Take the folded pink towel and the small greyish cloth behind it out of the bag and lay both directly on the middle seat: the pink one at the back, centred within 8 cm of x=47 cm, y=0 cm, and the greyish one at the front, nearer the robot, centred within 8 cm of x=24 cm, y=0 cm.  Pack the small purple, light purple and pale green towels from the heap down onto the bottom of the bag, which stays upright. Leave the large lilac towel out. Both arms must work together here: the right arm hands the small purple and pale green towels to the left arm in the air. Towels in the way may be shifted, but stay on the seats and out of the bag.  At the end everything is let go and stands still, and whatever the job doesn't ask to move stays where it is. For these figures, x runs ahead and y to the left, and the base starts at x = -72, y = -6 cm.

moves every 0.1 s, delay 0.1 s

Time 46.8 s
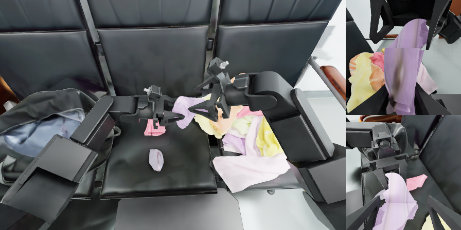C559 R514586313420555525531501595069e600590248 L506600311600509500500499400032e415590254

R564525495493503477493 L425484505503497511490
R560543498490503472500 L428489504503497516490e440453495
R555551498488502471500 L431491504504497520490e444447496
R557555498487502469500e531463510 L430496501504499524490
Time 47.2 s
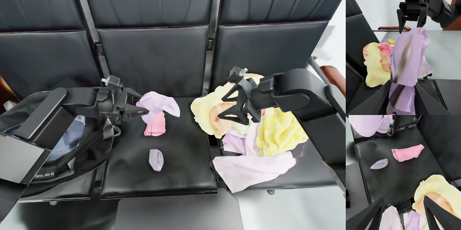C559 R534593310437575522533500595060e613582246 L482595312598520504504500400032e397579250

R555552502490503471500e528463515 L430497501504498524490
R556550503491502472500 L430498502504498525490
R545557500490502477500 L428497502503497525490
R541562500491503479500e500493513 L428496503503497525490
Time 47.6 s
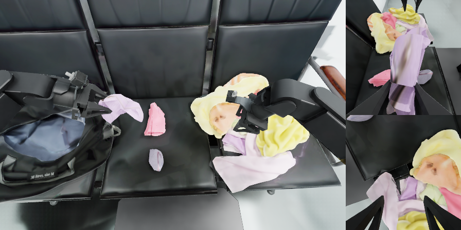C559 R554617309475596509533500594060e621571250 L450595312583556508505506400032e378557246

R528568500493503487500e495499511 L427496502503497525490
R519572501496501492500 L426497504504496525490e481456489
R513561499496503496500 L427499504503496524490e485460489
R504548496496502498500 L427499503502496524490
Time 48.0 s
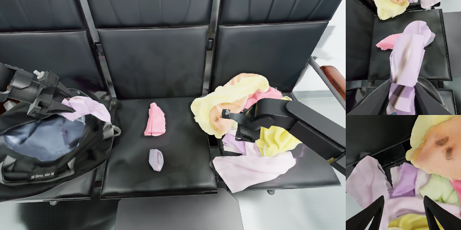C559 R563639310491599506534498594060e619572253 L426594312562578512505512401032e371543242

R506527496498501498500 L437504504502495520490
R506514494497502499500 L444508503502495518490
R506506494 L452515502502496515490
R506506495 L457523500501496513490e497490497
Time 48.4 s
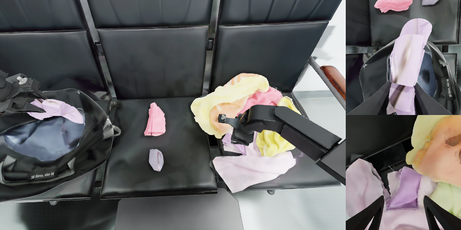C559 R562649311491600504535499594060e616575255 L399597313530594518503518402032e368535238

R506506495 L470541496499496510490e500497500
R506506495 L475552491497498510490
R505504496 L494560495499498504490
R504502498 L507574493497499501490
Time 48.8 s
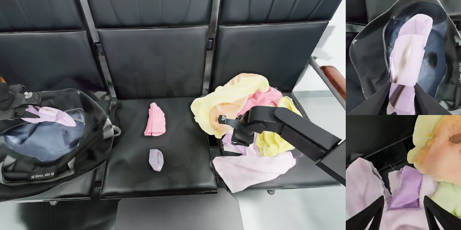C559 R563650310491600503536500593060e616575255 L386610315515596523504523403031e368535239

R503501499 L519582489495500498490
R502501499 L517577491496499497490
L507558493496499499490
L503545494496498500490
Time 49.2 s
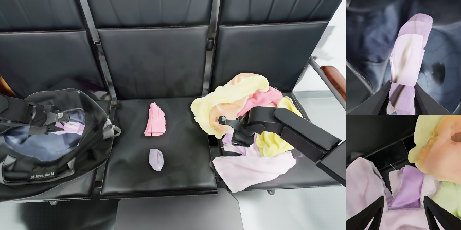C559 R563651309491600503536500593060e616575254 L391636315516596522502522402031e373548244

L502536498
L504534499
L505533499
L505531501
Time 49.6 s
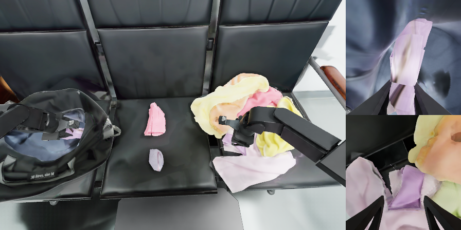C559 R563651309491600503536500593060e616575254 L392649315515597521503521402031e377554247

L503519500
L500509500
L499502502
L499502502
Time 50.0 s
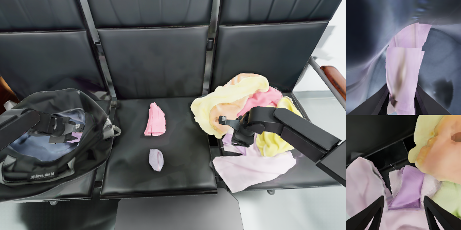C559 R563651309491600503536500593060e616575254 L393655314516597519503519402031e380558250

L499501502
L500501502
L501501502
L502502501
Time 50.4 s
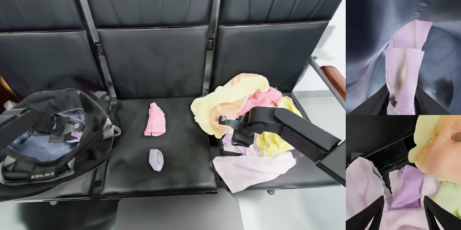C559 R563651309491600503536500593060e616575254 L393655315515597519504519402031e380558250

L502501501
hold
hold
hold
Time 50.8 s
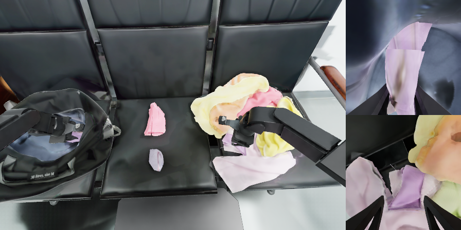C559 R563651309491600503536501593060e616575254 L393655315515597519504519402031e380558250

R502505506500505500500
R504511513500510500500
R502522511500508500500
R495527509500504501500
R493526505
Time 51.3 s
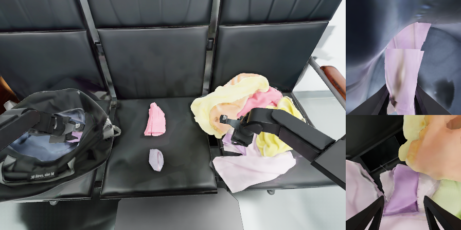C559 R566657312493600504544500590060e613577255 L393655315515597519504519402031e380558250

R495523504
R495520503
R494522502
R494516502499499499460 L500500500500500500540
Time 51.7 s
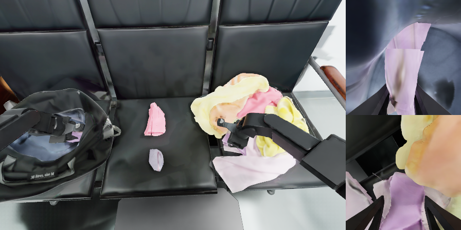C559 R565666312492600504545500589060e610580256 L393655315515597519504519402031e380558250

R495506502500499499460 L500500500500500500540
R497498506501500500460 L500500500500500500536
R497498505501500500460 L500500500500500500516
R497498505501500500460
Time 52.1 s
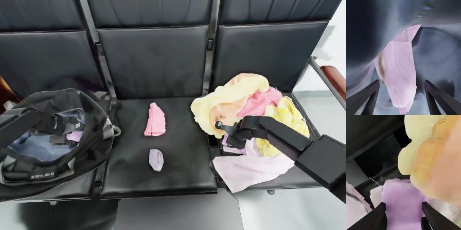C559 R565669312493600503545501589041e608581257 L393655315515597519504519402069e380558250

R496498505501499501460
R496497505
R497498505
R497498504
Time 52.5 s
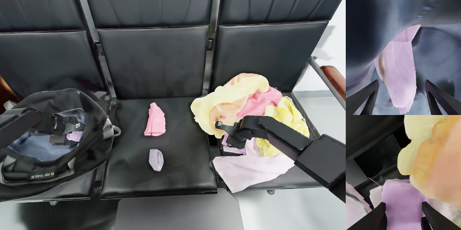C559 R565669312493600503545501589041e607581258 L393655315515597519504519402071e380558250

R497498503
R498498502
R499498502
R499498501
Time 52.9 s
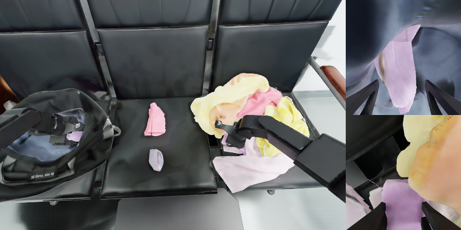C559 R564669312492600503545501589041e607581258 L393655315515597519504519402071e380558250

hold
hold
hold
R497490498 L498488497
R495479495 L496475495
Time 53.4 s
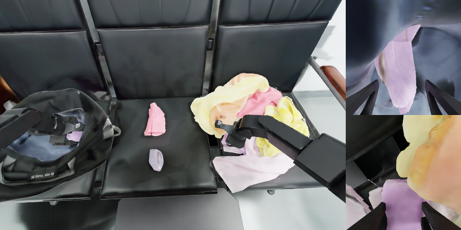C559 R564669312493600503545500589041e608581258 L393655315515597519504518402071e379557250

R491466494 L492450493
R496458494 L482430491
R501447491 L475425492502500502529
R499438491 L477430493501501502529
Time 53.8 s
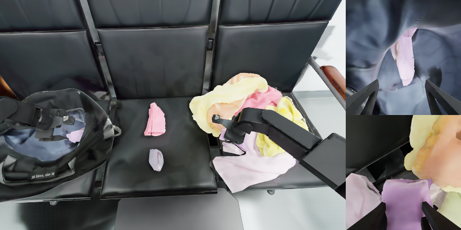C559 R559657313492600503544500590041e610580257 L392639313517597519505518402071e374550245

R490435496503498506490 L496436500501502496517
R485438498505497511490 L510435507502502491500
R485450501506496514490 L524451510503502489500
R484460502506495517490e517482498 L531468506502502487500
